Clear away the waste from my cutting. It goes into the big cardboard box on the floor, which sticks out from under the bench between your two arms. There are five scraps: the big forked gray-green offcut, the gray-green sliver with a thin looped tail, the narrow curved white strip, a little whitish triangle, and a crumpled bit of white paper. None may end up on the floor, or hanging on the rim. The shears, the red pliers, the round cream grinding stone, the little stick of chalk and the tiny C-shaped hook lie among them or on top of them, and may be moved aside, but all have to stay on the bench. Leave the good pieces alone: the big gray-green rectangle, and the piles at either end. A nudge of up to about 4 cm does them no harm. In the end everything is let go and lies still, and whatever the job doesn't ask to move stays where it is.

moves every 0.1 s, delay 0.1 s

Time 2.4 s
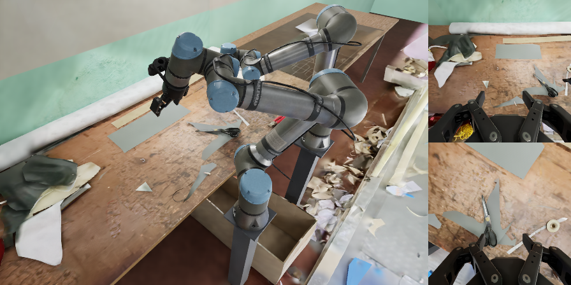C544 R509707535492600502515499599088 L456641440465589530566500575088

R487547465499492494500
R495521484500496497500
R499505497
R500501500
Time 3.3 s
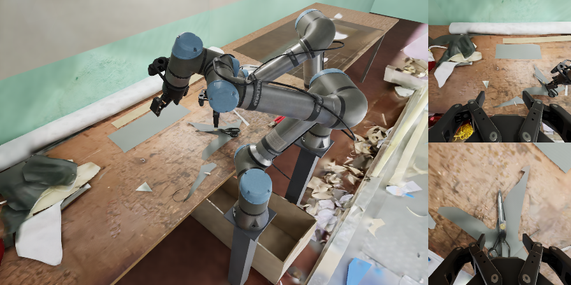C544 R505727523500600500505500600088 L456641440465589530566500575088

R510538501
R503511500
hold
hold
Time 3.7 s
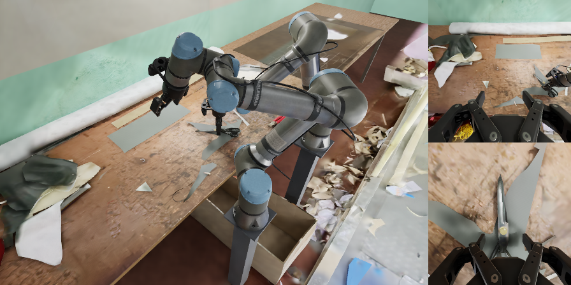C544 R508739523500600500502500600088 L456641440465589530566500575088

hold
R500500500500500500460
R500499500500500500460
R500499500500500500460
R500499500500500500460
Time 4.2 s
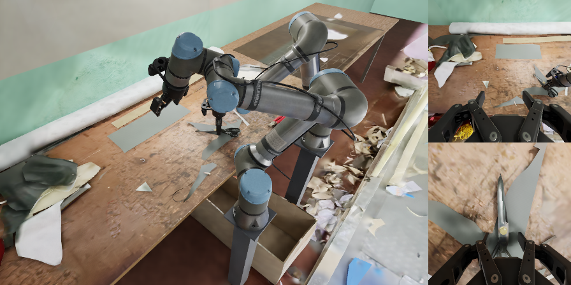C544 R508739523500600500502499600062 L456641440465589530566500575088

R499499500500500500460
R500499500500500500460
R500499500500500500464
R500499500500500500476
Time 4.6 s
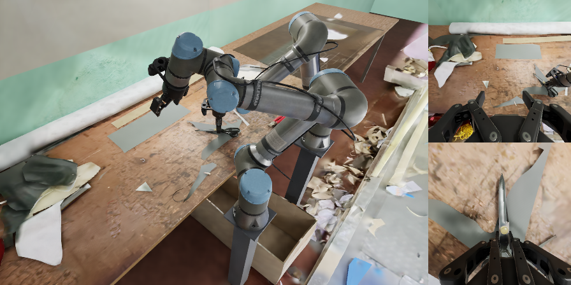C544 R508739523500600501502499600024 L456641440465589530566500575088

R500487501500500500476
R499474502500500500476
R495459510
R492455519
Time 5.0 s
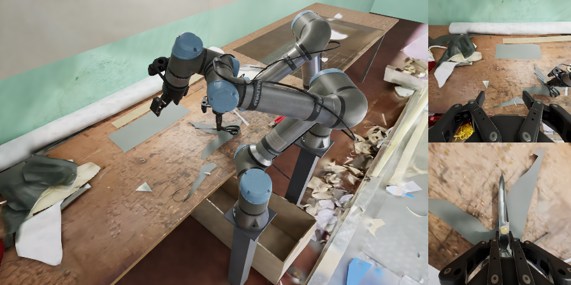C544 R508731524501600501502499600024 L456641440465589530566500575088

R488455529
R486458533
R490475523
R496489510
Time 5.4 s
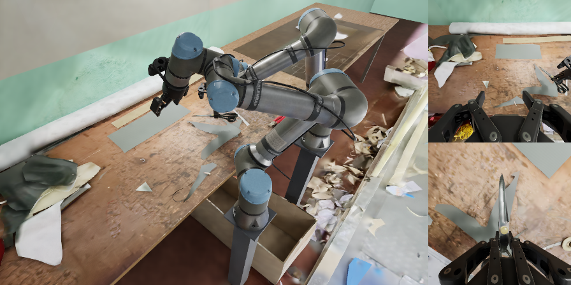C544 R504718533500600501502499600024 L456641440465589530566500575088

hold
hold
R495501506
R479504523500502500490
R459509549500503500490
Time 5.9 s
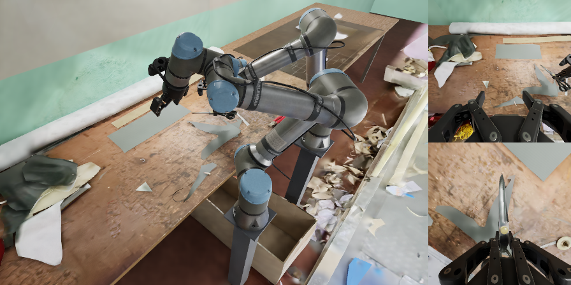C544 R501716537500600501503499600024 L456641440465589530566500575088

R445517576500505500490
R443526598500506500490
R449535613500507500490
R460542618500506500490
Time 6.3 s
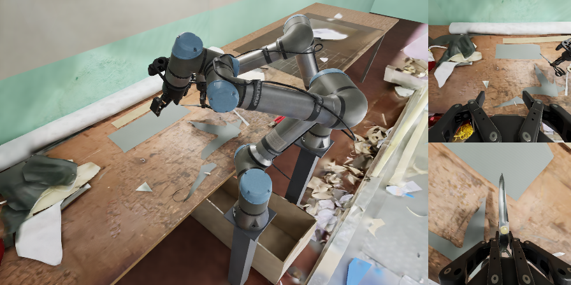C544 R483723564500600500509500600024 L456641440465589530566500575088

R475543612500505499490
R487538592499504499490
R496527560499503499490
R499514526
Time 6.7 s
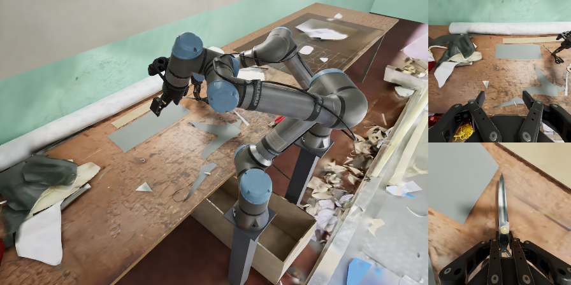C544 R474738605500600500515500599024 L456641440465589530566500575088

R501505506
hold
hold
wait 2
R500501500500500500540
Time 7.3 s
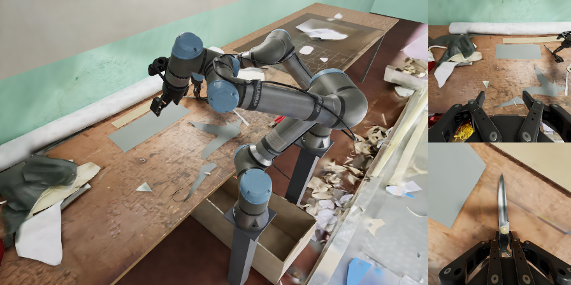C544 R475738606500600500516500599024 L456641440465589530566500575088

R500500500500500500540
R500490500500500500540
R501480500500500500540
R506465500500500500540
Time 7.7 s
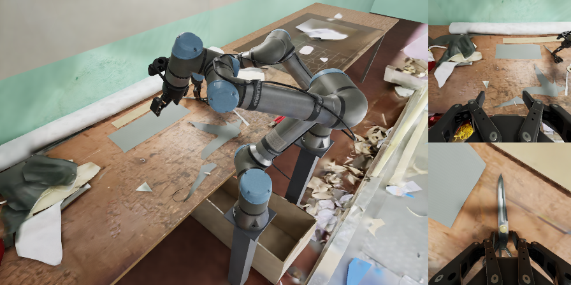C544 R475736606501600500516500599058 L456641440465589530566500575088

R510458499501500501529
R519457498501500501516
R524460497
R518475499
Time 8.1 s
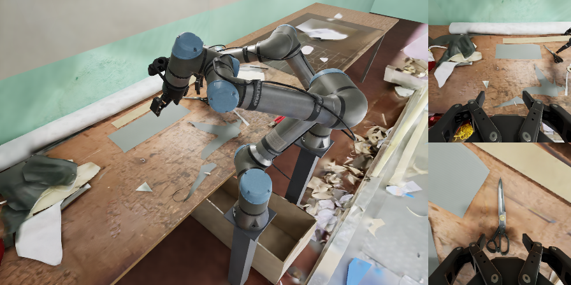C544 R481722605500600500516500599087 L456641440465589530566500575088

R507488500
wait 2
R503499500500502500500
R512500500500507500500
R525501500500515500500
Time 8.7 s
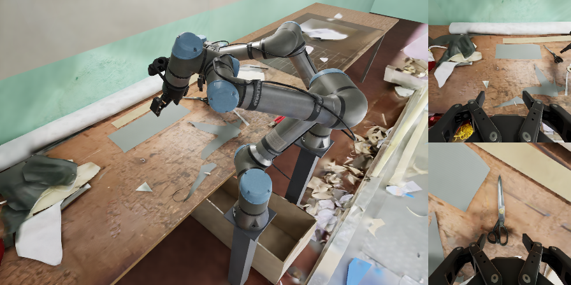C544 R484720605500600500518500598087 L456641440465589530566500575088

R536501500500521500500
R546502498500526500500
R553503497500529501500
R558505495500532501500
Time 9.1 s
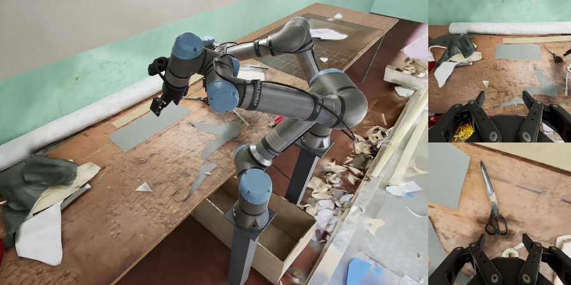C544 R497721605501600500543500590087 L456641440465589530566500575088

R558505493500531501500
R555506491500529500500
R549505491500525500500
R538504492500520500500
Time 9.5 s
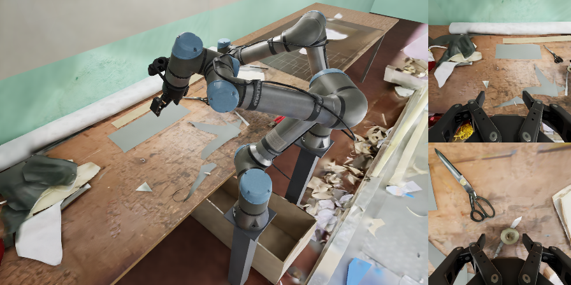C544 R520724602500600500576500565087 L456641440465589530566500575088

R524502495500513500500
R510501498500506500500
R503500500
R500499500
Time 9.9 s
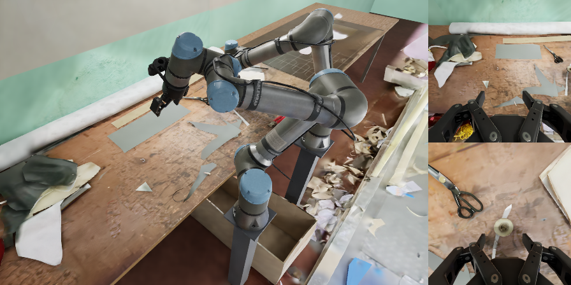C544 R526725600501600500583500556087 L456641440465589530566500575088

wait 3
R500517500
R503550498
R506565497
R506543497
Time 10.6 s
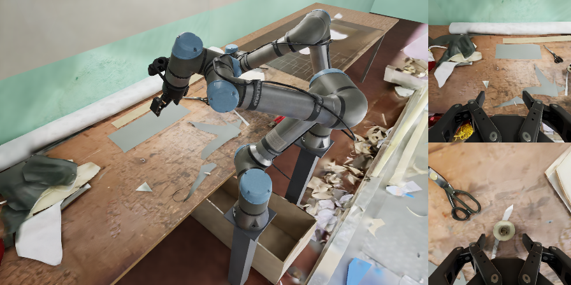C544 R527738600500600500583500555087 L456641440465589530566500575088

R502514499
hold
hold
hold
R501501500500500500460
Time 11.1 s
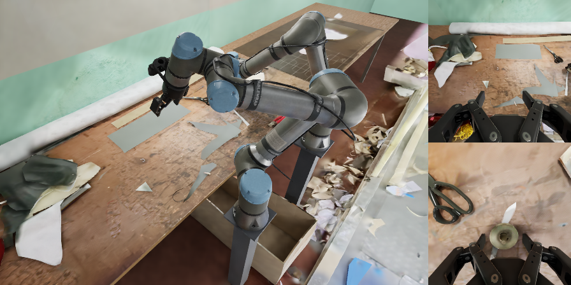C544 R527741600500600500583500555087 L456641440465589530566500575088

R501500500500500500460
R500500500500500500460
R500499500500500500460
R500499500500500500460
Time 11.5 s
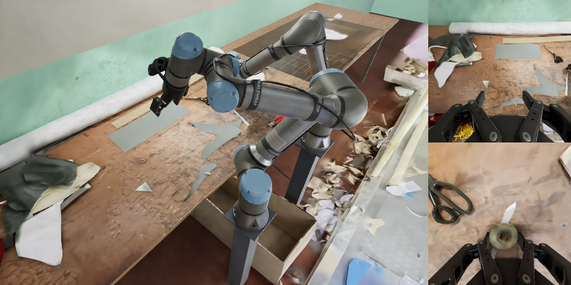C544 R528742600500600500583500555067 L456641440465589530566500575088

R500499500500500500460
R501485501500500500460
R502470501
R510455506
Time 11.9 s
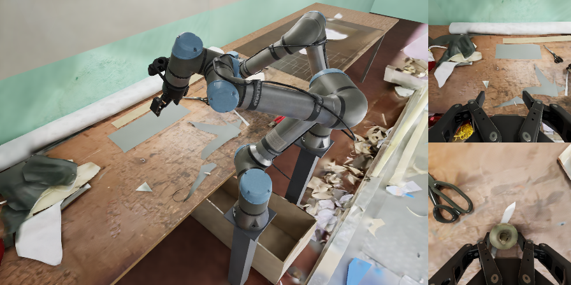C544 R528737600501600500583499555067 L456641440465589530566500575088

R518451511
R526450516
R529452518
R520470512
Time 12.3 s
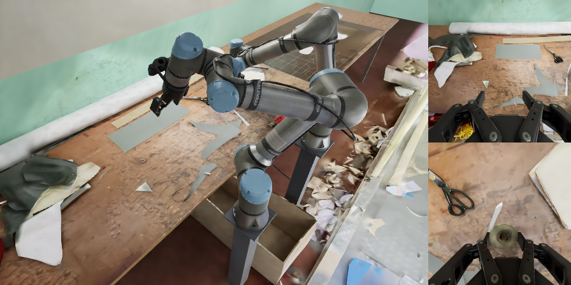C544 R536720604501600500583500555067 L456641440465589530566500575088

R509487505
hold
hold
R505515505
R519549514
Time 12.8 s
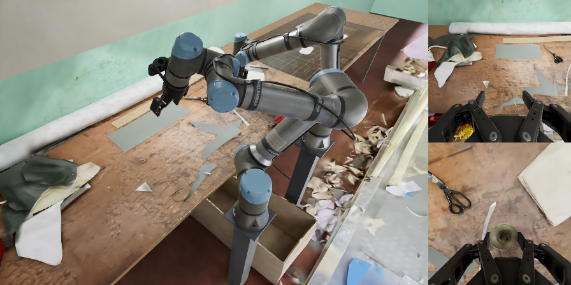C544 R539717606500600500583500555067 L456641440465589530566500575088

R534579520
R535574516
R520540507
R506511502
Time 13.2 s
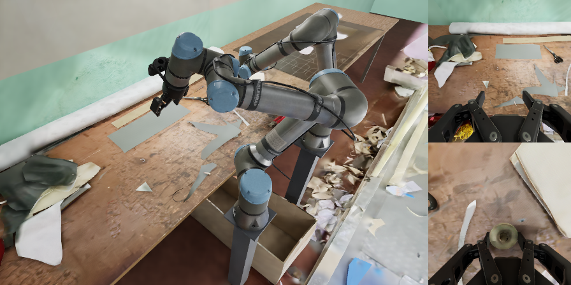C544 R549741611500600500583500555067 L456641440465589530566500575088

hold
hold
hold
R501500500500500500521
R501500500500500500521
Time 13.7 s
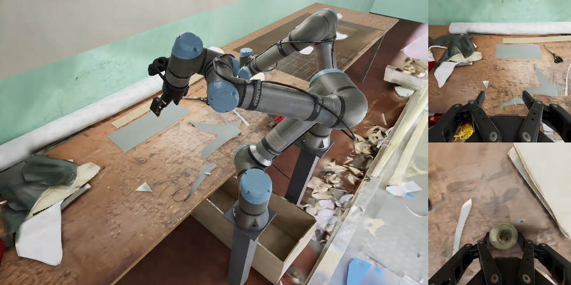C544 R549741611500600500583500555067 L456641440465589530566500575088

R501487500500500500521
R501475500500500500515
R508460501
R515456502
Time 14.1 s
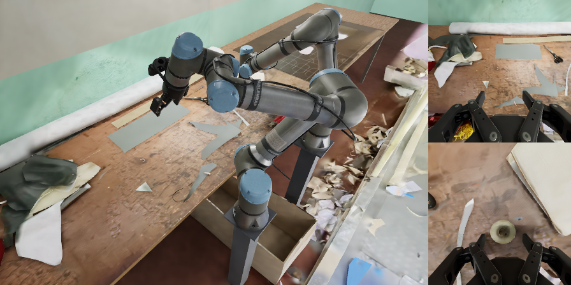C544 R550735611501600500583500555088 L456641440465589530566500575088

R525455502
R529458503
R521474502
R509489501
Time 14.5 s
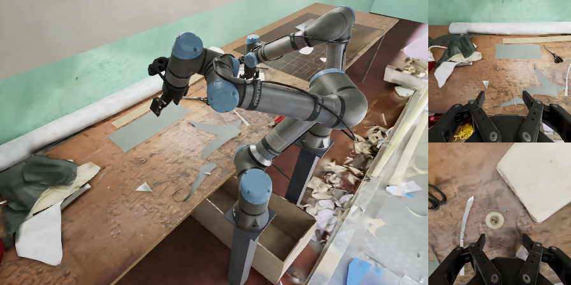C544 R559719612500600500583500555088 L456641440465589530566500575088

hold
hold
R507495504500501500500
R526482518500505500500
R555462536500509500500
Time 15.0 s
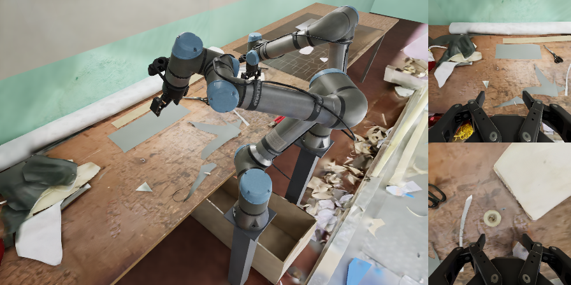C544 R561718613501600500584500555088 L456641440465589530566500575088

R585441548500514500500
R611427547500516500500
R632417537501519501500
R589445520501512501500
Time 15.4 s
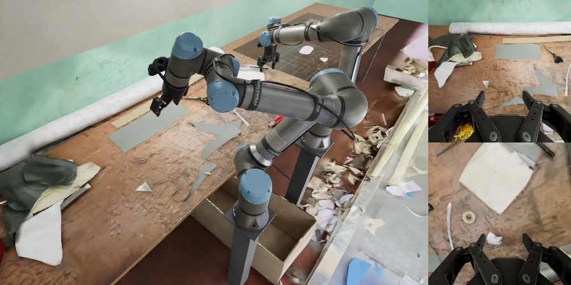C544 R594697628501600499592500539088 L456641440465589530566500575088

R594443507501513500500
R605437494500514500500
R592444494500512500500
R580451483500511500500
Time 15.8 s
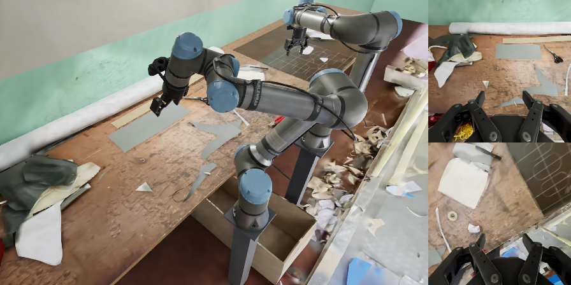C544 R637671630500600500598500520088 L456641440465589530566500575088

R577453475500511500500
R589445467500513500500
R553466475500508500500
R522485488500503500500
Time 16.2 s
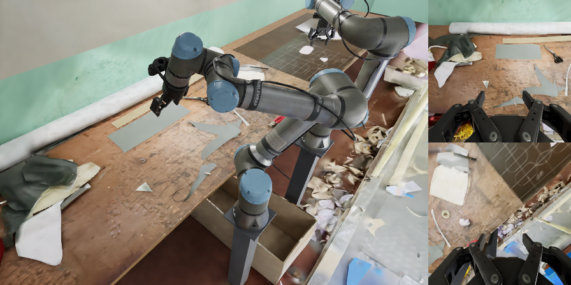C544 R660657621500600500600500508088 L456641440465589530566500575088

R505496497
hold
hold
hold
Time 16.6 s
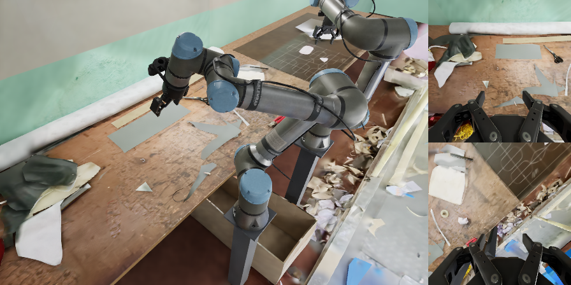C544 R663655619500600500600500507088 L456641440465589530566500575088

L500499500500500500481
L500498500500500500481
L500498500500500500482
hold
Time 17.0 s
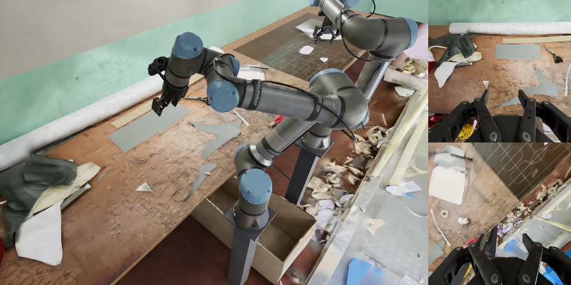C544 R663655619500600500600500507088 L456640440465589530566500575070

hold
hold
L495504499500499499500
L481517496500496496500
L463536491499491492500
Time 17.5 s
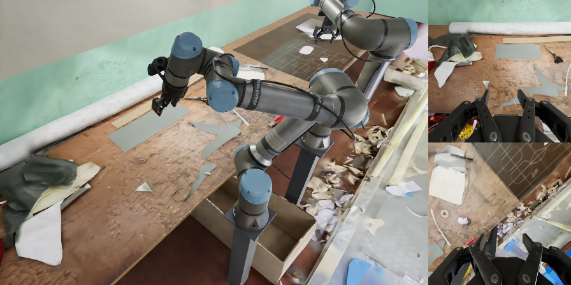C544 R663655619500600500600500507088 L454642440466589530564499577069

L448559487498487488500
L440578485496484485500
L439595485495482483500
L444608485494481483500
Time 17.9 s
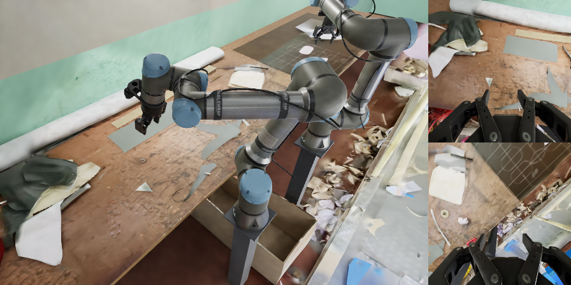C544 R663655619500600500600500507088 L436663436475594522551494586069

L454616486493481484500
L467617487492482485500
L479610489491483487500
L490596490492485489500
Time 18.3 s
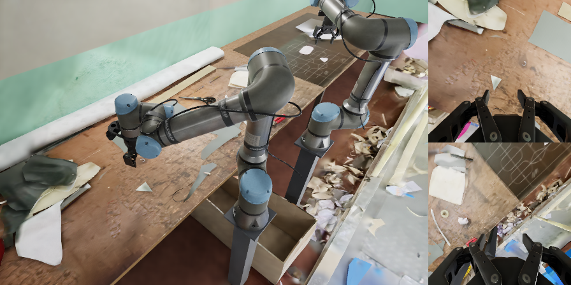C544 R663655619500600500600500507088 L419705431491599509527494596069

L497575493493489492500
L501546496496493495500
L501521499498497498500
L501505500
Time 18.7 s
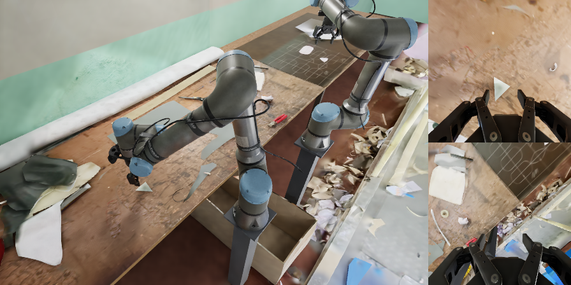C544 R663655619500600500600500507088 L418729428500600500514500599069

hold
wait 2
L502513500
L505536499
L508545499500499500500
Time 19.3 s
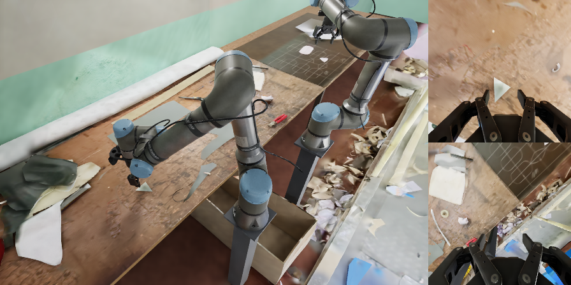C544 R663655619500600500600500507088 L418735428500600500514500599069

L506529499
L502509500
hold
hold
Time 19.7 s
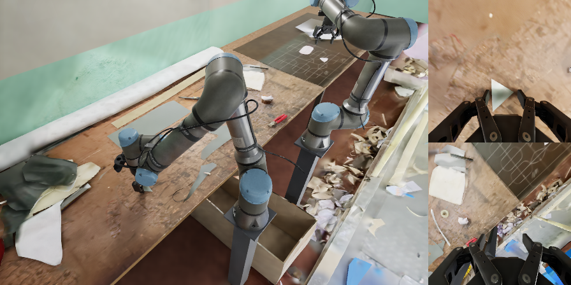C544 R663654619500600500600500507088 L420742428500600500513500599069

hold
hold
hold
L499501500
hold
hold
L500500499
L500501499
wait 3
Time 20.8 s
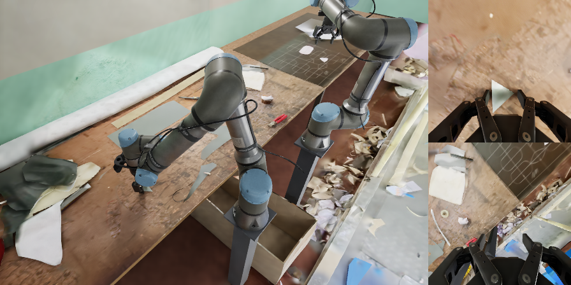C544 R663654619500600500600500507088 L420743428500600500513500599069

L501502500
L501502500
hold
L500500500
hold
L500499500
hold
L500497500
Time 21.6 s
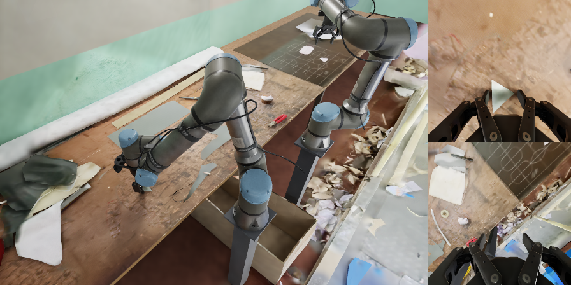C544 R663654619500600500600500507088 L420743428500600500513500599069

L500494500
L499494500
L499496500
hold
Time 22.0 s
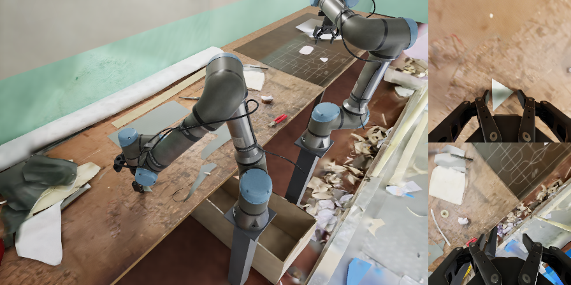C544 R663654619500600500600500507088 L420742428500600500513500599069

hold
hold
L499499500500500501460
L500499500500500500460
L500499500500500500460
